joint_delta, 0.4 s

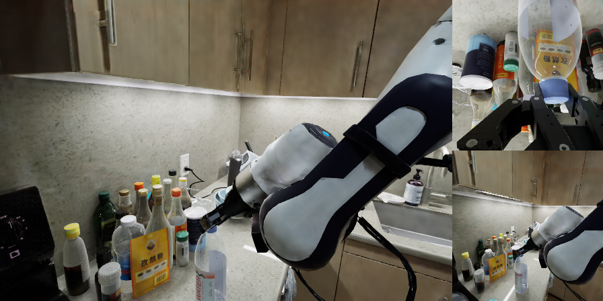R joints 13 29 4 -119 3 192 -3, 712 219 247, 65 21 -73, -30 95 1, 30. Camera 293 457 543, 81 -54 -22, -55 -83 4

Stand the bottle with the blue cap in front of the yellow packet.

R514500485489505530501470
